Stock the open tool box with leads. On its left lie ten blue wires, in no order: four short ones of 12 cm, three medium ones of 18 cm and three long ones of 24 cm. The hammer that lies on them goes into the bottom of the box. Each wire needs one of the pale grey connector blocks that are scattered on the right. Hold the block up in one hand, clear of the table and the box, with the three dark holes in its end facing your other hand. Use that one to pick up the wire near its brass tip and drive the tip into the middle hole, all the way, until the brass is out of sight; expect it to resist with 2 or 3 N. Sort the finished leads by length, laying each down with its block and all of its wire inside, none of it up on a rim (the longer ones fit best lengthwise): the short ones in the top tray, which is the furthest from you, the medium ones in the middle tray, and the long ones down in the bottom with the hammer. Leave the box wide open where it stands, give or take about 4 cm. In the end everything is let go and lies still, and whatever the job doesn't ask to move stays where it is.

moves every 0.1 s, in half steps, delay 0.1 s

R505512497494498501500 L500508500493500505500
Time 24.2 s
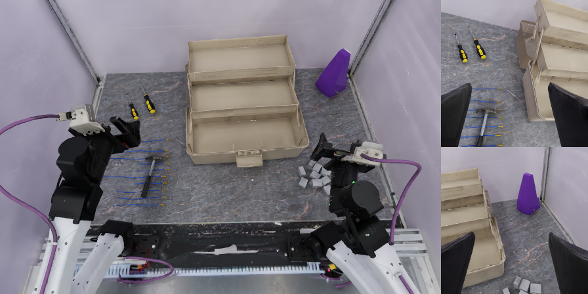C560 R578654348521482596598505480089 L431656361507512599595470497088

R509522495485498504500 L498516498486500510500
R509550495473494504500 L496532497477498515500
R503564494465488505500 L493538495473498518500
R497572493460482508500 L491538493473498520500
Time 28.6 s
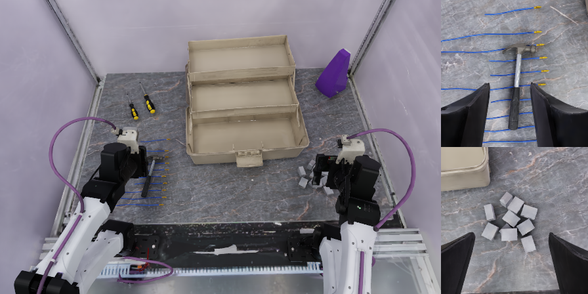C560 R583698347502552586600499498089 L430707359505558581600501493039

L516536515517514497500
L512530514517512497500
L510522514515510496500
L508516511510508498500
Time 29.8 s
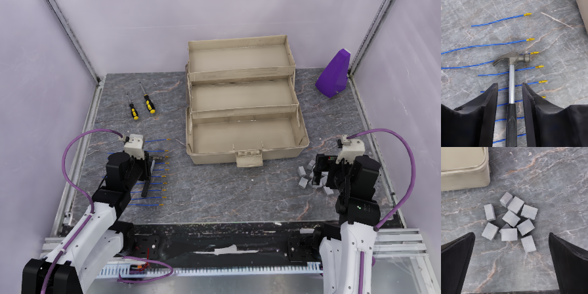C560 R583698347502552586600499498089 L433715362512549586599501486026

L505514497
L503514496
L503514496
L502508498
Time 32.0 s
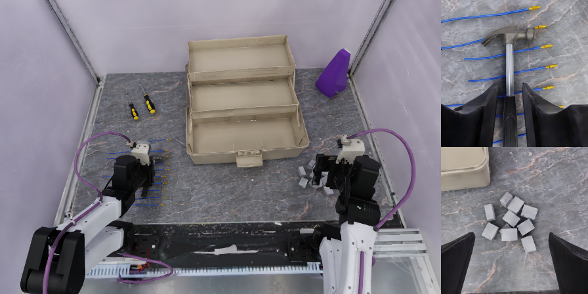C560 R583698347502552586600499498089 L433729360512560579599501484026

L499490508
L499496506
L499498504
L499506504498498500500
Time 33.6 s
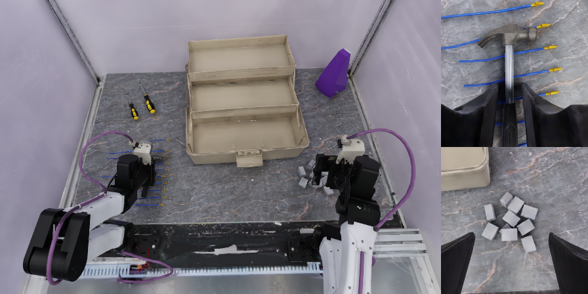C560 R583698347502552586600499498089 L433733361512563577599501484026

L498500500498498500491
L498500500498498500477
L498500500498498500482
L498500500498498500490
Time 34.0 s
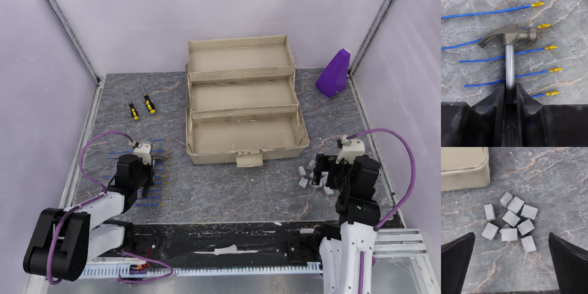C560 R583698347502552586600499498089 L433733361512563577599501484011

L500500500498500500490
L500500500498500500490
L500498500
L500496500
L500488500502500498490
L500478500506500499490
L500460500512500498490
L499440504519500497490
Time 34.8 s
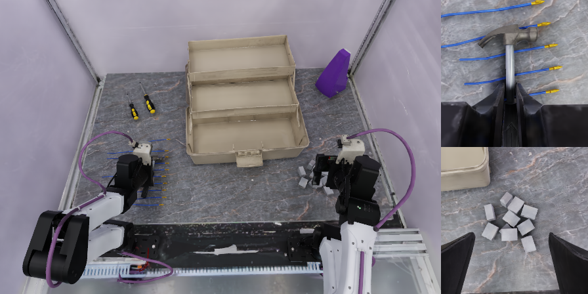C560 R583698347502552586600499498089 L433732361512563577599501484011

L499432504523500495490
L499434504521500495490
L501452504515500496490
L501468504510500498490
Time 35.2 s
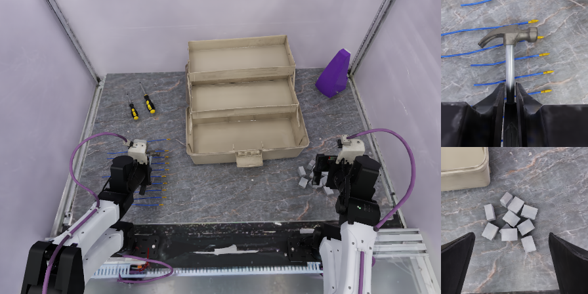C560 R583698347502552586600499498089 L432724360512554583599501485011

L503478507506500499490
L504478511506500499490
L504476513509500497490
L504474515510500498490
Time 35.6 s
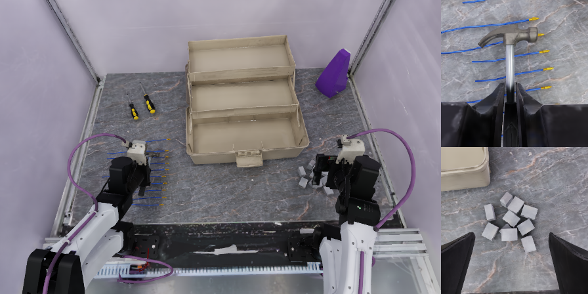C560 R583698347502552586600499498089 L432724359512556582599501485011

L503472517510500498490
L506472515510502498490
L504476515510502498490
L502484510506500499490
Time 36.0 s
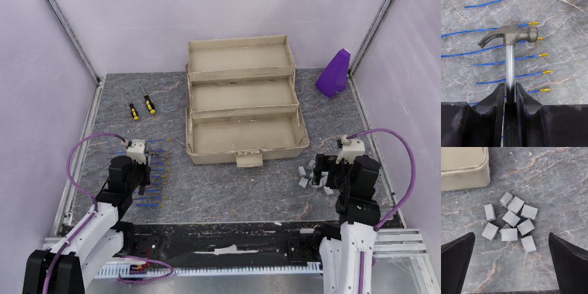C560 R583698347502552586600499498089 L432722360512554584599501485011

L503492505
L503496505
L499496504
hold
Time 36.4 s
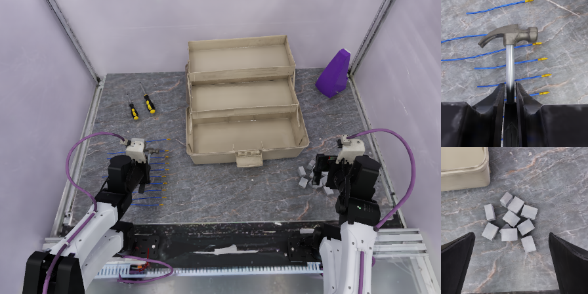C560 R583698347502552586600499498089 L432721361512552585599500485011

hold
hold
hold
hold
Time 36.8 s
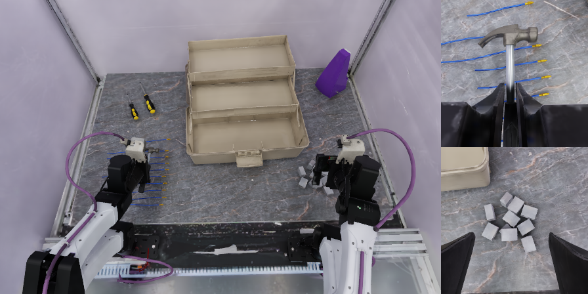C560 R583698347502552586600499498089 L432720361512552585599500485011

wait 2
R502506500498498500500 L516486502505508505490
R502510498496498499500 L530472505511516510490
R504514499494496499500 L547452509518526515490
R503518496492494497500 L555436512523532520490
R503520496492494497495 L554428514527532522490
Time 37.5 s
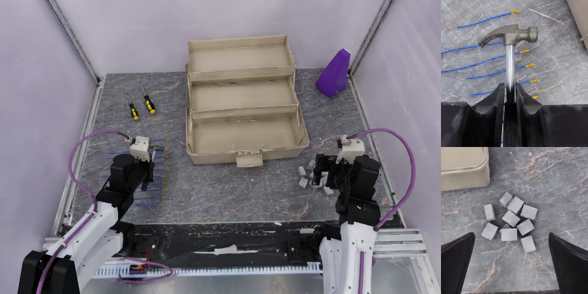C560 R583699347502552586600499498089 L438716362519548586597503477011

R503520496492494499495 L552428516531530523490
R503522496490494498494 L550434516531528525490
R503526494490492498500 L552438516532526527490
R501530494488490498495 L556436519532526529490
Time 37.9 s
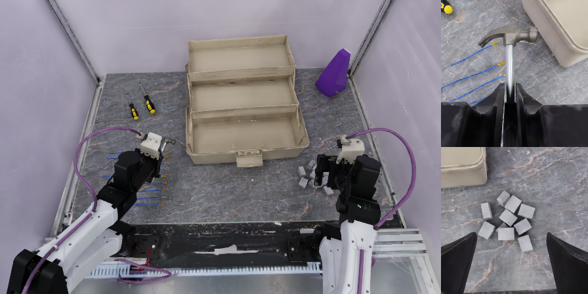C560 R584699347502553585600497499083 L448706364530538587591514462011

R503530492488490498500 L557434521534526529490
R501534492486490498494 L559436523532526529490
R502538490484490498500 L561438526532526529490
R502538490484488498494 L569446525526528528490
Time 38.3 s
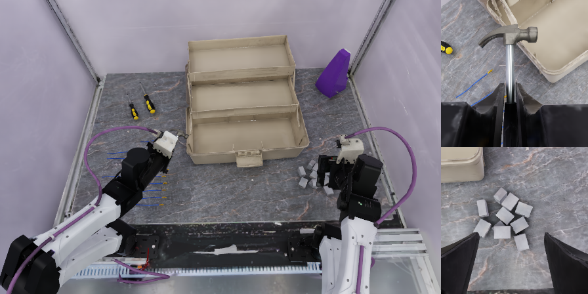C560 R585701347502555583600494501077 L458697367540530586582529451011

R502538488484488500500 L575452524520532525490
R502540486482488499494 L578466522512534526490
R498540486482488499500 L582478521506538527490
R496542485482488499494 L586494521496542526490
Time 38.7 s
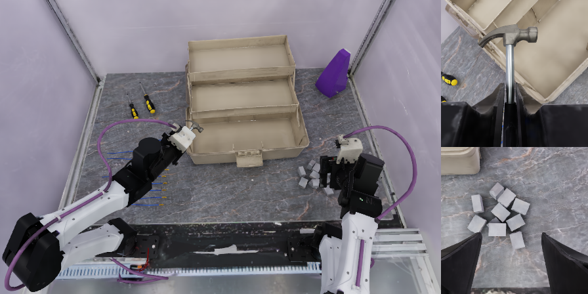C560 R587703347501559581600492505071 L470690372549529582571542443011

R498540484482488499500 L586510519488544526490
R498542484482488501494 L580526518480546525490
R499544482482488501500 L575538516474548524490
R497544481482488501494 L573546511469552519490
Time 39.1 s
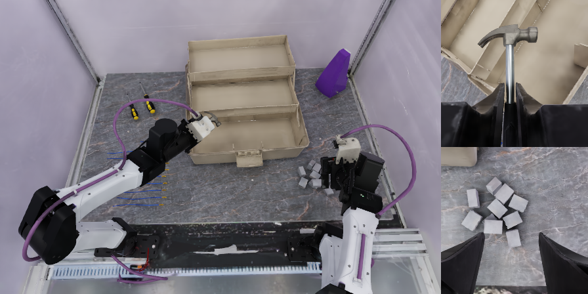C560 R588706347500562578599489508064 L484688378561536571556545430011

R497544481482488501500 L573550509467554517490
R495544479482488501494 L574550505466554513490
R495546479481488503500 L575550499464558511490
R495546477481486503492 L570564495467556507490
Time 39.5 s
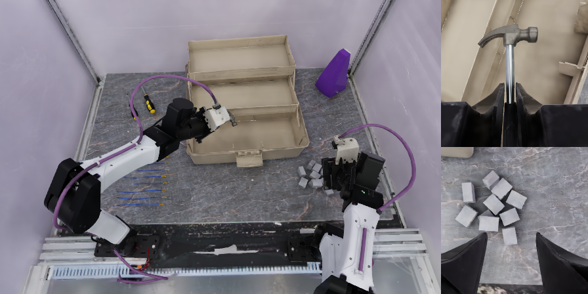C560 R589708347499565576598487512058 L497692384572547551537537415011

R495548477479486503494 L558578493469552505490
R493546477481488503500 L537578483475542504490
R491544476481488505495 L516586476479530505490
R493542477483488503495 L502586476486520502490
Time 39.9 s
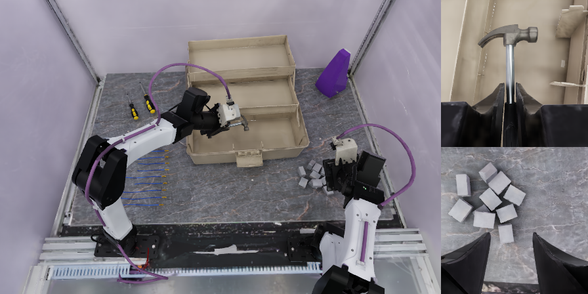C560 R590711347498569572598485517051 L506701388579554530519526405011

R493542477483488505500 L495580479492516501490
R491544476483488505500 L490592484494512501490
R489542478483488505500 L488596486493510503490
R489538478485490506500 L490588488496508501490
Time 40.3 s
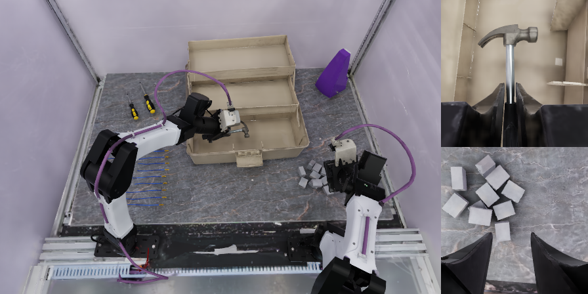C560 R592713346497572570597484520047 L507711388580555525515523404011

R489534480487490506500 L492566487496508501490
R489532480489492506495 L492554487498508500490
R489530480489492508495 L494546489498508500490
R487530480489494508500 L492548489498508500490
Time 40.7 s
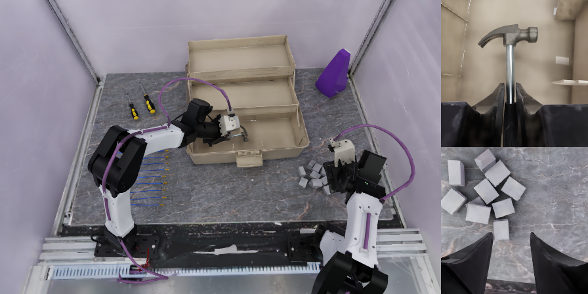C560 R592715346496574567596484523044 L507718389580555525515523404011

R487530480489494508500 L490552484496508501490
R487528482491494509500 L489550482496508501490
R487528482489494508500 L491546482496508501490
R487530480489494508500 L490542484496508501490
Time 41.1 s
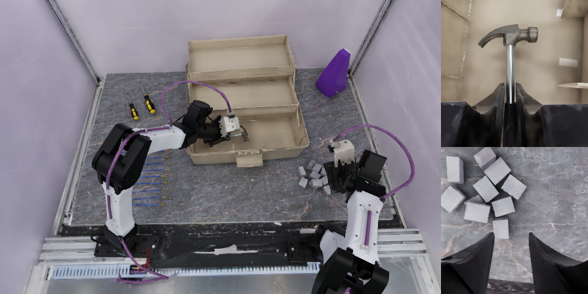C560 R593716346495575566596484525042 L507722391580554526515525404011

R489530480489492506500 L490538484496506501490
R489530480489492506500 L490532484496506501490
R489528480489494506500 L491526482496506501490
R487526482491494509500 L491526480493506503490
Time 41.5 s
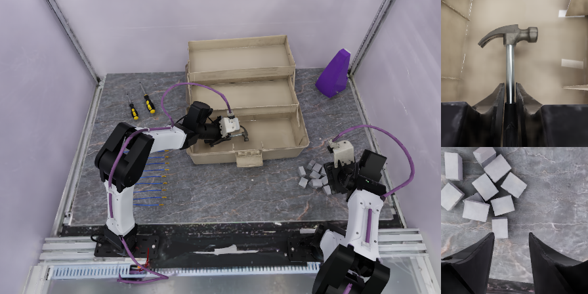C560 R593717345495576565595484526042 L507723392581553527515526405011

R487524482491496509500 L489528478493506503490
R487524482491496509500 L489528478491506503490
R487522482491496509500 L489526478491506503490
R487520482493496509500 L489526478493506503490
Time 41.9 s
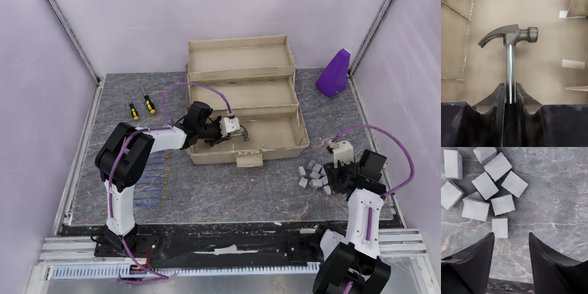C560 R593718345494577564595484527042 L508723393581552527515526405011

R486518484493498507500 L489526478493506503490
R488516486493498505500 L491524480493506503490
R490514488495500503500 L494516485495504503490
R495506493 L497506491
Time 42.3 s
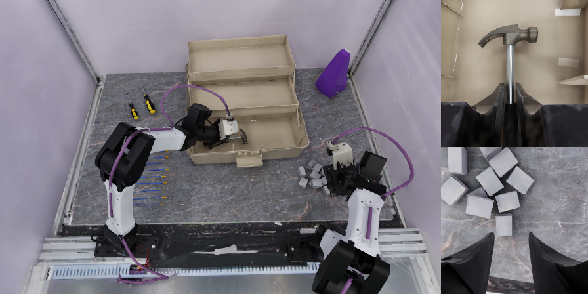C560 R592720344492578562595488529042 L507726391581554524513524404011

R498502498 L497502493
L497502495
R502496502 L499500496
R502496502
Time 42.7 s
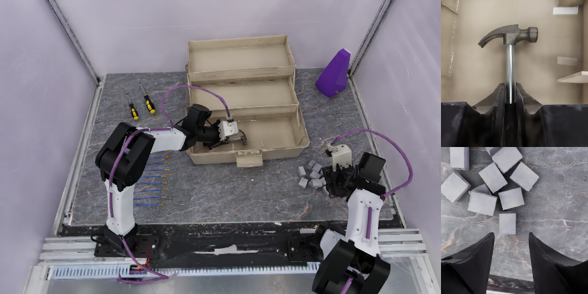C560 R591721343491579561595489529042 L506727390581554523512524404011

R502496502
hold
L502496500
L502496502
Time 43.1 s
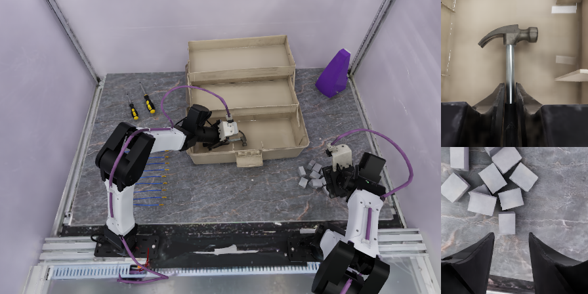C560 R591720343491579561595488529042 L506727390580555523512523403011

L502494502
L502494502
L502498502500500498514
L500500502500500498510
L506456499503500496509
L513412496505500497500
L516370486505500497500
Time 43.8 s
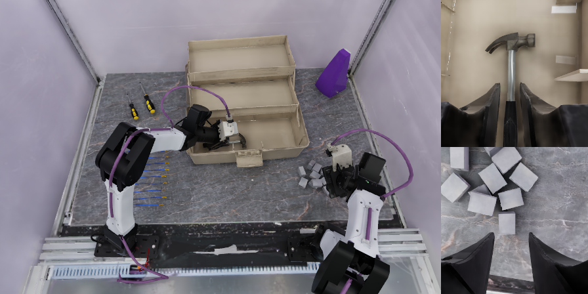C560 R591720343491579561595488529042 L506727389580555522512522403021

L516336486507498495500
L511328479507496497500
L499346467
L464406456493492509500
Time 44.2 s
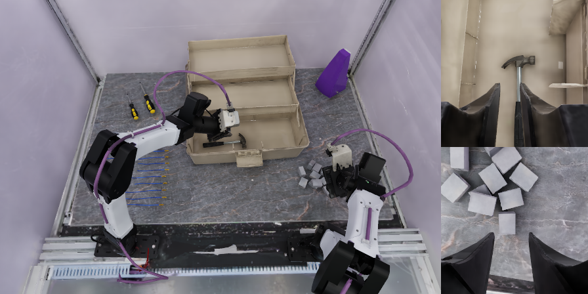C560 R591720343491579561595488529042 L508704387583551524511528404021

L437454448487490516500
L436488456487490518500
L428512453487490520500
L419528449487490520500
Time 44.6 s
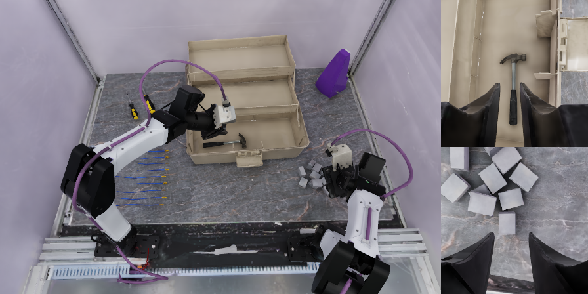C560 R591720343491579561595489528042 L503693380581553524511526404021

L411534448488490523500
L409524446491492521500
L413512446495494519500
L417512447495494519500
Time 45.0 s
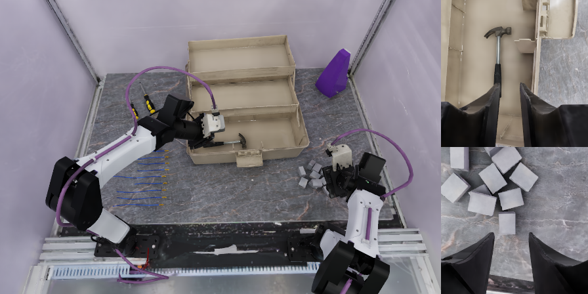C560 R591720343491579561595489528042 L490695371576561523512521403021

L416518443495494519500
L414524442493494519500
L414528440493496521500
L416532441491498521500
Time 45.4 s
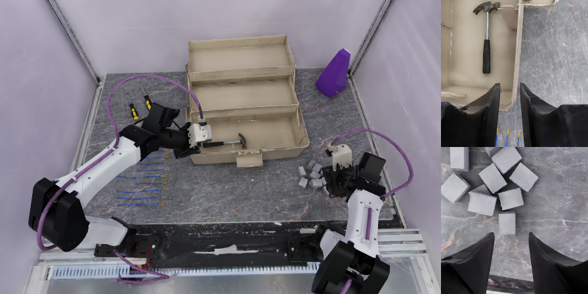C560 R591720343491579561595488528042 L481696363572565524513521403021

L419536437491500519500
L421540437491500519500
L423546434489502517500
L427546434490504515500
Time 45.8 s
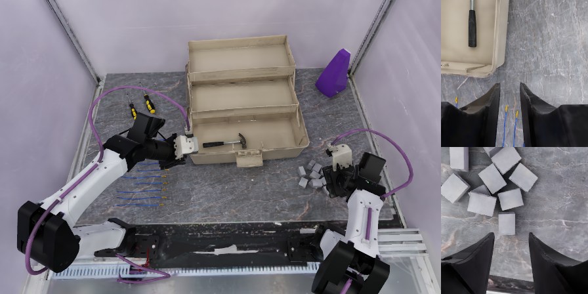C560 R591720343491578561595488528042 L469699355567570524513520403021

L433548435490506515500
L435554433488508512500
L440558432488510512500
L443560435486510510500
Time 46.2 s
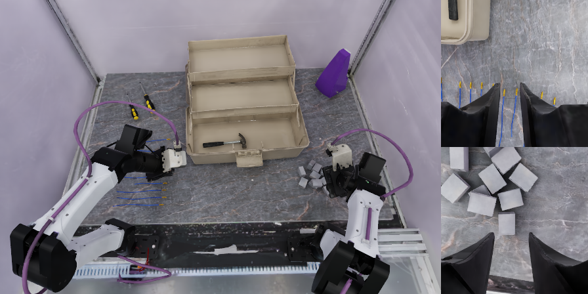C560 R591720343491578561595488528042 L459704347563574523512520403021

L445564435488512510495
L447562437489512508495
L451562440489514506500
L467544452489512504500
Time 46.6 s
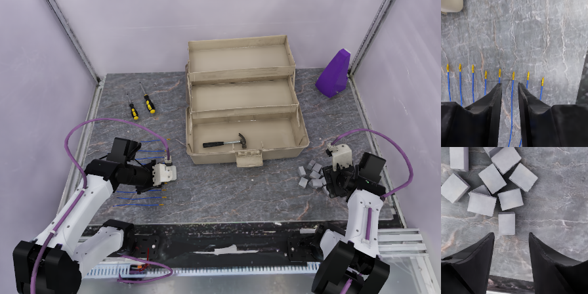C560 R591720343491578561595488528042 L449713340559578520509518402017

L476538458490514502500
L482532461491512503500
L480534460490510500500
L482530461490508500500
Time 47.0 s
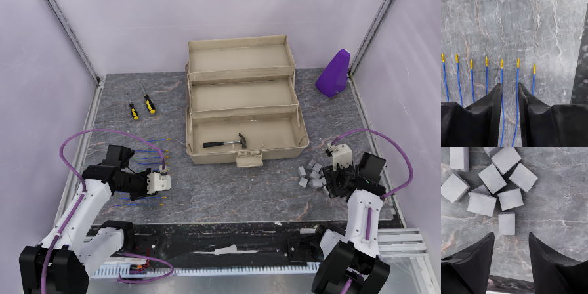C560 R591720343491578561595488528042 L445718336558580517505517402017

L485524465490508500500
L491522466490508500500
L496518471490506498500
L496516471490506498500
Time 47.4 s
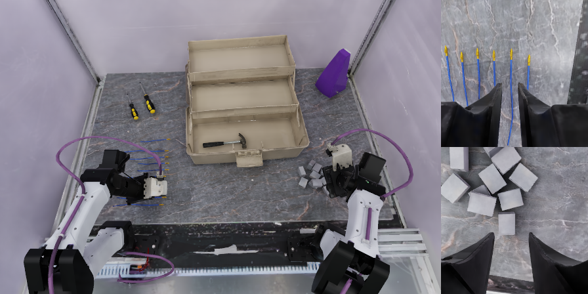C560 R591720343491578561595488528042 L442721334556581516503517401017

L494516471488504498500
L492518471488504498500
L495518469488504498500
L498516471488504496500
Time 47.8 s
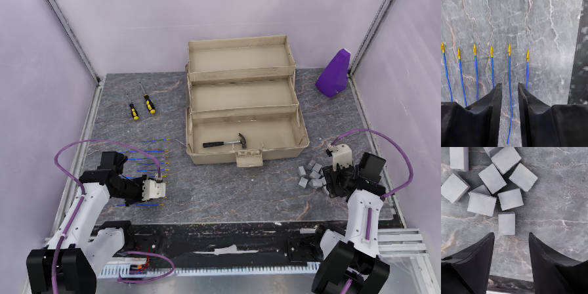C560 R591720343491578561595488528042 L440722333556581516502518402017

L502512474488504496500
L504508476488502496500
L506508477486502496500
L508508475486502496500
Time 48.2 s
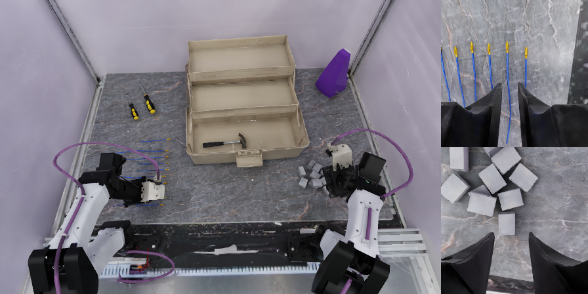C560 R591720343491578561595488528042 L439723333556582516501518402017

L508508477486502496500
L505506479488500496500
L504504484492500497500
L503502490
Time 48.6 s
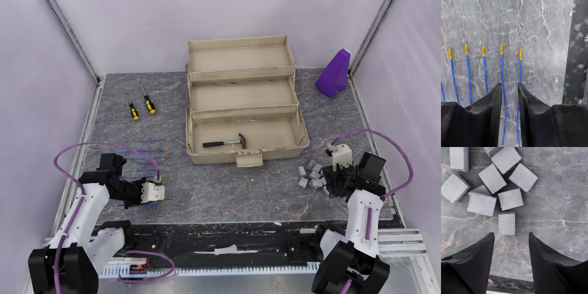C560 R591720343491578561595488528042 L440724331557581513501515401017

L503502496
hold
hold
hold
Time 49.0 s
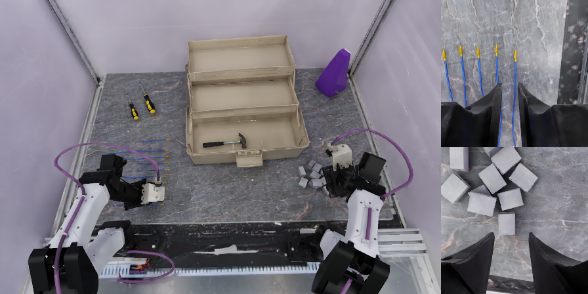C560 R591720343491578561595488528042 L440724330557581511501513401017

hold
R498506500498498502500 L500512502496500499500
R498512500 L500526500490500498500
R498518502497498506500 L500540498486498500500
R498524502497498506500 L500544502486498500500
R496528499495496507500 L498528512
R492530497495496507500 L497512518
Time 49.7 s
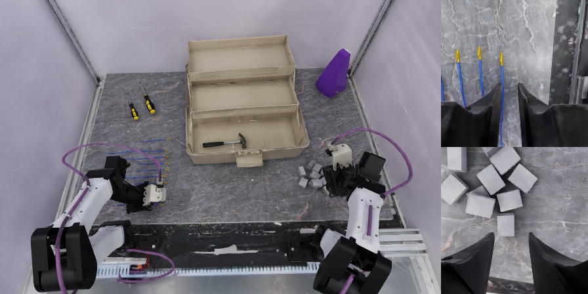C560 R592722344491579561595489528042 L440730327558581502501501400017

R490532497495496509500 L497502518506498501500
R489532494497494510500 L498500514
R489526494497494510500 L498500510
R489520494499494508500 L499500508
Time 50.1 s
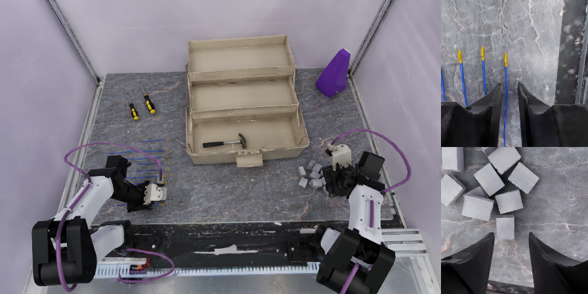C560 R592724344490580559596492528042 L440731328558581502501502400017

R486516496499494506500 L499502506
R486514496499494506500 L499504504
R487514494499494506500 L500508502498498500500
R487516492499494506500 L500510500
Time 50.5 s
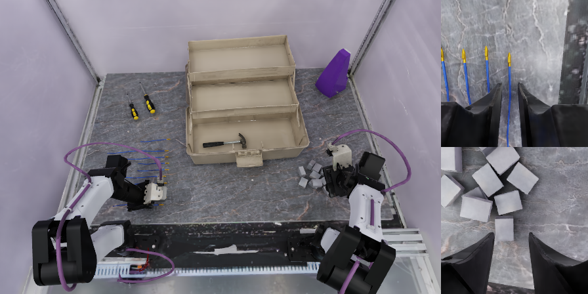C560 R592725344489580559596492528042 L440732329558581504501504400017

R487518492497494506500 L498512498494498499500
R491518495495496505500 L500510498
R496520499493498505500 L500510498494500499500
R500522502493498505500 L500508500
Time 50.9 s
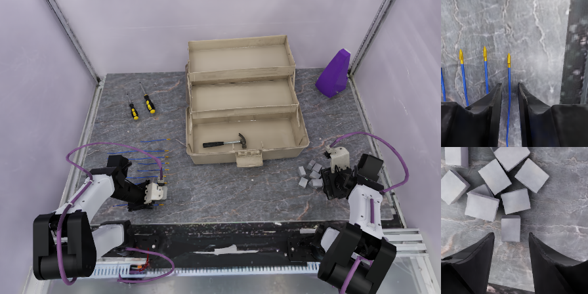C560 R591727343486581557595495530042 L440733329558581502501502400017

R500522502493498505500 L500506500
R500516502 L500504502
R502514502498500502500 L500506500
R502514502497500504500 L500508498496500499500
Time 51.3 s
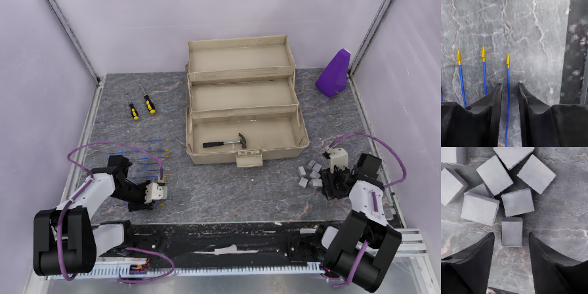C560 R591731343484583554595499531042 L440734329558581501501500400017

R500516502 L500508498
R500514500495500503500 L500510500
R500508502 L500512500496500499500
L500512500
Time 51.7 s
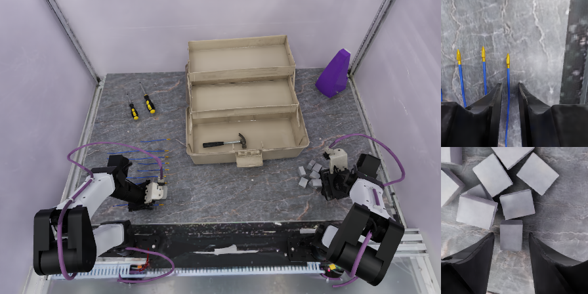C560 R591733343482584552595501530042 L440734329558581500501499400017

L500512500
L498512500
L498512500
L498512500
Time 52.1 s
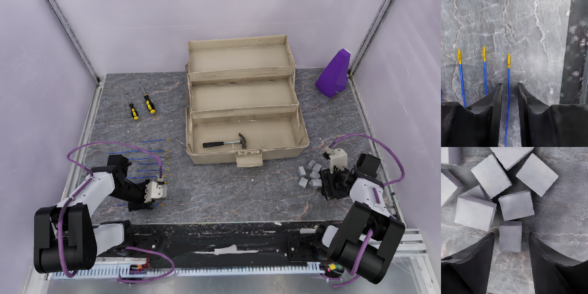C560 R591734343482584552595501530042 L440734329559581500503498400016

L498512500
L498512500
L498512500
L498512500
L498512500
L498512500
L498512500
L498512500
R500500500500500500460 L498512500500502502485
R500498500500500500460 L498512500500502502485
R500498500500500500472 L496510497499502504491
R500498500500500500478 L494512497
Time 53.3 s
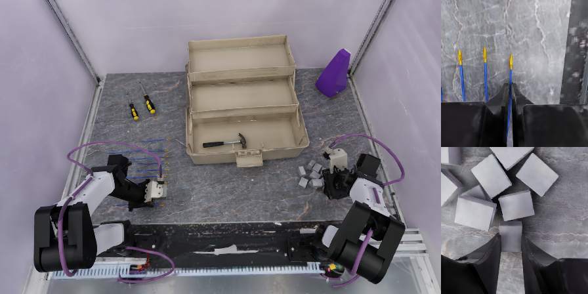C560 R591734343482584552595501530024 L440734329560580500503498400001

R500498500500500500478 L496510497
R500498500500500500478 L496512497
L494512497
L494512497
R500488500504500499490 L496500497503502505500
R500476500507500495490 L494488497507502505500
R500450500516500490490 L495462495517502505500
R500430500522500487490 L495436495527502506500
R500436498520500489490 L496438489521502505500
